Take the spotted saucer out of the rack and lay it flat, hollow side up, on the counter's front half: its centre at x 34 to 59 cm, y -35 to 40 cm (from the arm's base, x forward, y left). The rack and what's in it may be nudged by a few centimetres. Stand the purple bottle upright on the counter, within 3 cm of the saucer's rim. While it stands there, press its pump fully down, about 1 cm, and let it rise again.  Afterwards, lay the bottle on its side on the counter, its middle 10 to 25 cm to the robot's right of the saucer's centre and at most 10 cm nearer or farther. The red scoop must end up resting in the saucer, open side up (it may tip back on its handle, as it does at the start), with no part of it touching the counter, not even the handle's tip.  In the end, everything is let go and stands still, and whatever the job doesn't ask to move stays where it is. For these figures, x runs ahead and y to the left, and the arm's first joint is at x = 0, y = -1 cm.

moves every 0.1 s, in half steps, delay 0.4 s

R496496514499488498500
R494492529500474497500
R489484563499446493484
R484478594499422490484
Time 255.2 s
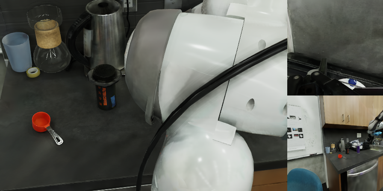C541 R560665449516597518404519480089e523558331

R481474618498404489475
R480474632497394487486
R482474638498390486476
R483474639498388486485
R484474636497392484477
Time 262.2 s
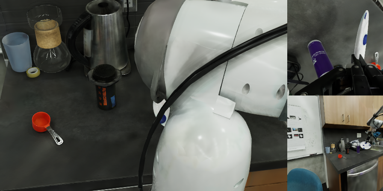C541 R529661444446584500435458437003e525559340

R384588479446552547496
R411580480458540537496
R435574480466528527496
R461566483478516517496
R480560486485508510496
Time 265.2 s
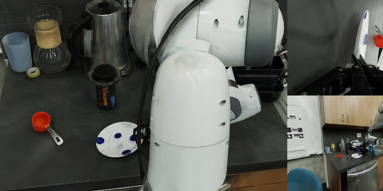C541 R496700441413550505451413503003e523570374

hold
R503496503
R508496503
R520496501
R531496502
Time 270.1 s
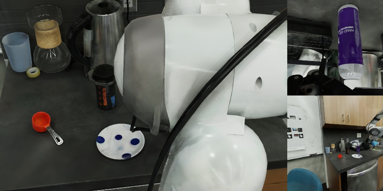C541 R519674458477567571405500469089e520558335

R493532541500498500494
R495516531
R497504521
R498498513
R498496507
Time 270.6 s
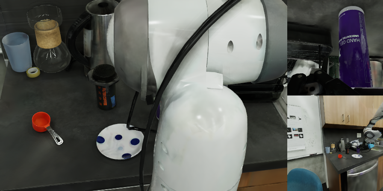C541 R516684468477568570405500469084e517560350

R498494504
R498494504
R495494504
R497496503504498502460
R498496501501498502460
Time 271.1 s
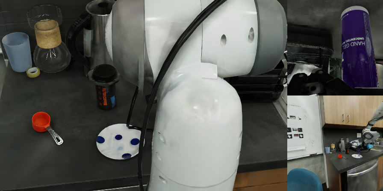C541 R516686470478568570405501469082e517561355

R499498498501500502460
R499498498500500500460
R497498497500500500460
R499500498500500500460
R499500498500500500460
R499500498500500500460
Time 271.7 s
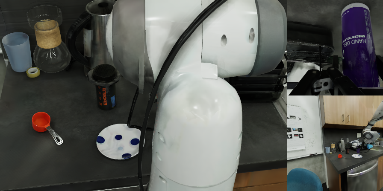C541 R516685471477567570405500468053e517561355

R499500498500500500460
hold
hold
hold
hold
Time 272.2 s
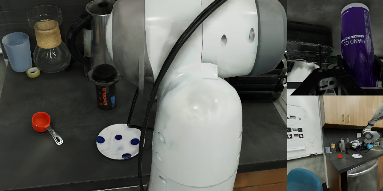C541 R516685471477567571405500468046e517561354

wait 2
R500486497
R500474497
R498454494500494500490
R496436490500488500490
R492436478498476501490
R488444468500466503490
R483460456500456503490
R485474449500450506490
R487482442500442506490
R486486441498438504490
R484486439498434504490
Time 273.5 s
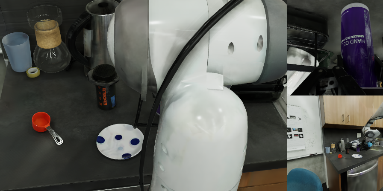C541 R514679470468568566411502455046e518560349

R483484441497430503490
R483486444497430503490
R488488452500430500490
R495498467500442500490
R502512477499454498490
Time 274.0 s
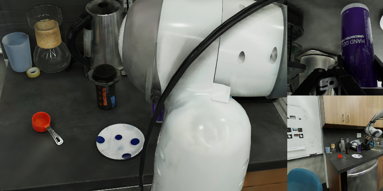C541 R510678460443567548436501423046e521559345

R506526492497470497490
R510536499497482497490
R512534505496490498490
R514528507496494498490
R514518509
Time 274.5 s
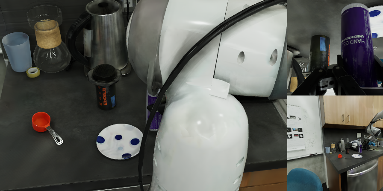C541 R506677450429566524469501405046e523559347

R512510511
R512504511
R512504511
R511504512
R511504512
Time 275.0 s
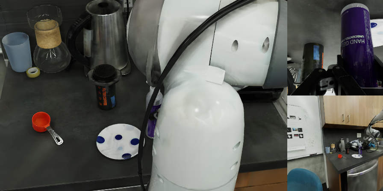C541 R506683449428567519475501403046e523561353

R512502514
R512500514
R512500514
R511500512
R511500512
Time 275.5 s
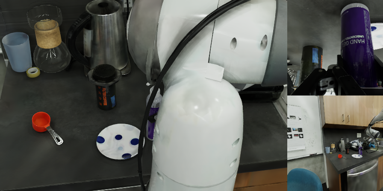C541 R506685449428567518476500403046e523561354

R511500512
R511500512
R508500509
R504500505
hold
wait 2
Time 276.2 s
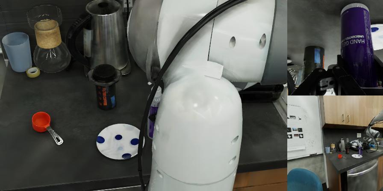C541 R507685450428567518475500403046e523561355

R499500498500500500540
R499500498500500500540
R499500498500500500540
R499500498500500500535
R507480496499500496525
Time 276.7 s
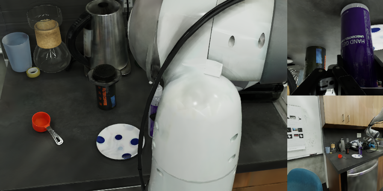C541 R508685451428567518475500403046e523562356

R518462493498500491516
R535418488493500480506
R551378482491502468500
R544350483490502455500
R531338484491504447500
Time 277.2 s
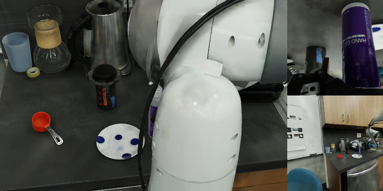C541 R508685451428567518475500403086e523561355

R511342485490504440500
R496354490487502437500
R478400496488502441500
R469444504488504447500
R470486508490504461500
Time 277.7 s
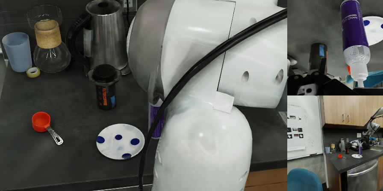C541 R515664450445582512476499403089e523558339

R477508510492502470500
R489512509494502481460
R501508510497502487460
R506504510498502491460
R506500510499502493460
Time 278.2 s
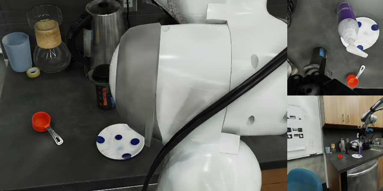C541 R509647449473596507476500403089e520557328

R505498509500500494460
R504498507500500494460
R502500506500500494460
R500500503500500497465
R498502501500500497476
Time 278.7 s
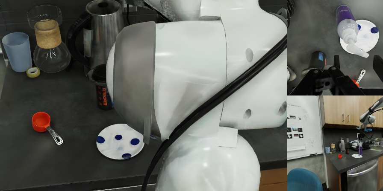C541 R508648450478597505475499403050e519557330

R498500501500500500486
hold
hold
hold
hold
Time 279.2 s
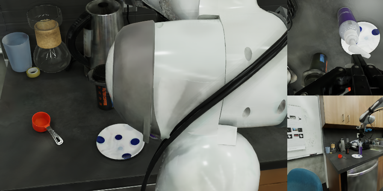C541 R509648451480598505475500403002e519557330

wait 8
R500508500
R500514500
R500524500
R502534499
R502540499
R502544499
R502542499
R502538499
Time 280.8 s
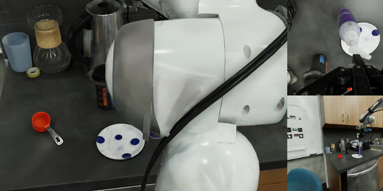C541 R509649451480598504475499403000e519557331

R500532497
R500530494
R499530493
R499528493
R499528493
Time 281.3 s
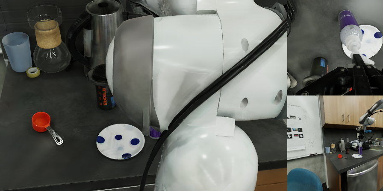C541 R509653451481598504474499403000e519557333

R499528493
R499526493
R500518494
R500510497
R500510494
R499510493
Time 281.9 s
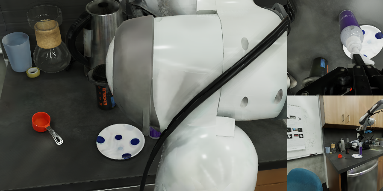C541 R509655451480598505475500403000e519557333

R499510493
R499510493
R499510493
R499510493
R499510493
R499510493
R499510493
R499504493
R499496493
R499478493
R499460493
R502446493500500503500
R506434492500500506500
R519444489502500514500
R532456485505500524500
R539470484508500533540
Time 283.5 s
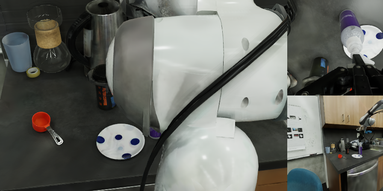C541 R509654451479598506475501403000e519557332

R542480482509498537540
R527520482511498546540
R511556485515498553540
R499588490515498556540
R494608500516498555540
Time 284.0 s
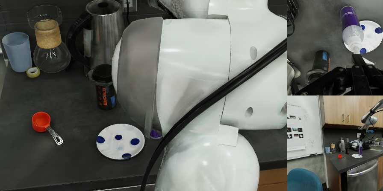C541 R514650451468594509474500403007e521557331

R484612509513498542540
R473610518511496530538
R462590523507494520528
R456572525506494513518
R457544527504494507509
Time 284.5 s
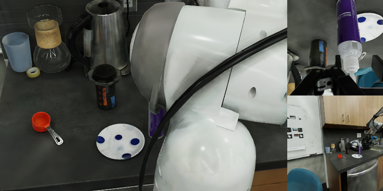C541 R517665447438576517473499404056e524558337

R461522529505496503500
R467502529506496500500
R472490529506496500500
R480482526506496500500
R484478524504498502500
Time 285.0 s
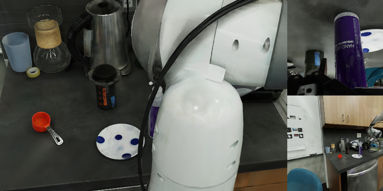C541 R512685447429568518474498404089e524561353

R488476523
R490476522
R490476522504496502500
R490476522504496502500
R490478519504496502460
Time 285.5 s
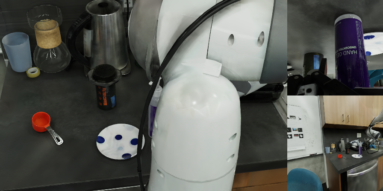C541 R509688448429568518474498404089e523562356

R489482512503498503460
R491488505500498503460
R494494500500500503460
R497496497498500501460
R500498497498500501460
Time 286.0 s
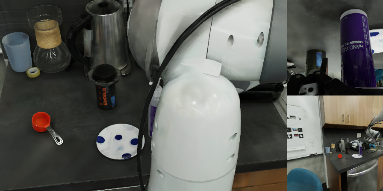C541 R509686451429568519475500403081e523562356

R500484497498500501460
R502468496498502501460
R505446496498502494460
R509424495494504487490
R518428493488506471490
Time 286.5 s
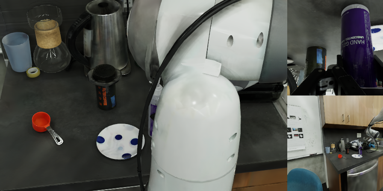C541 R508685451428567518475500403047e523562356

R522442492483508456490
R523464490480512446490
R523480490477512440490
R525492489479514439490
R529500488479514439490
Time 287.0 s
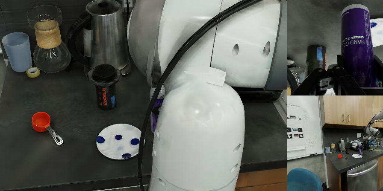C541 R510679451433573515474497403046e523560351

R532504491479514439490
R534504494480514438490
R537508500480514438490
R538510504479514436490
R541518504476514436490
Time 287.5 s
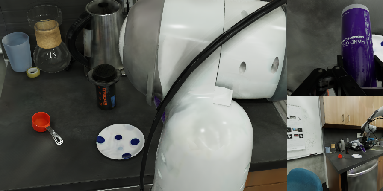C541 R514677448465594503467491406046e521559344

R541526507476514436490
R540532510475512434490
R539538511475512434490
R535540512475512434490
R534540515475512434490
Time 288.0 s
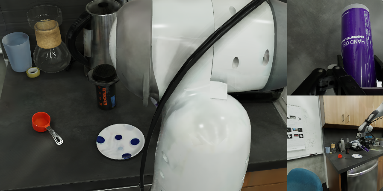C541 R520680445504599489456491410046e518559347

R530542516477510440490
R527544519480508446490
R520552523487506461490
R514556522493502474490
R511542522500500484490
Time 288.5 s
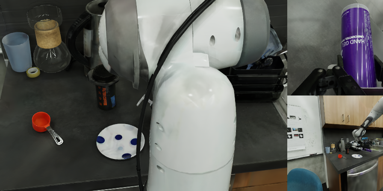C541 R526688442540587470447495416046e513564363

R510524518501500489490
R507510518503498492490
R506504519505498493490
R506500516506496495490
R506500516505496496490
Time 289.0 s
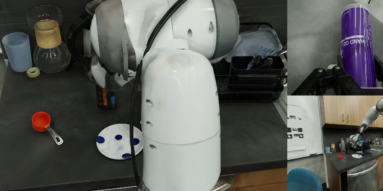C541 R528700442553575460443497418046e509573377

R506500516505496496490
R506498516505496496490
R506498516505496496490
R506498516505496496490
R506498516505496496490
R503498513505498496490
R502498509
R501500504
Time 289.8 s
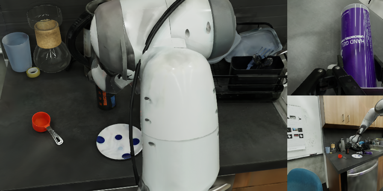C541 R528702443553574460442497418046e508574379

hold
hold
hold
hold
hold
